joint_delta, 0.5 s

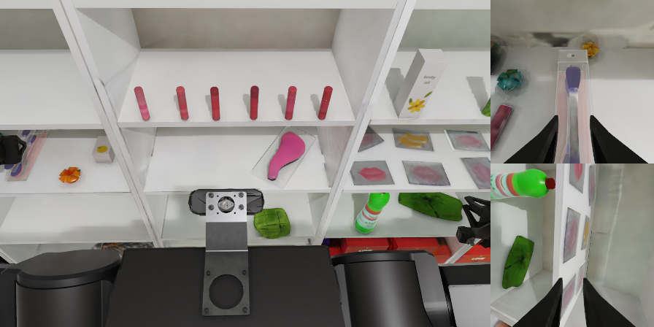R joints -18 109 82 -101 -5 -43 -19, 283 -556 60, 91 19 -38, 37 8 92, 21. L joints 41 -83 -51 84 85 2 -27, 474 570 61, 79 4 -62, 4 -100 -1, 33. Camera -144 -15 715, 65 -2 -76, -2 -100 1

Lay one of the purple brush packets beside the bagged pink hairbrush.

R500500500500500500500501 L505500503503502502500491
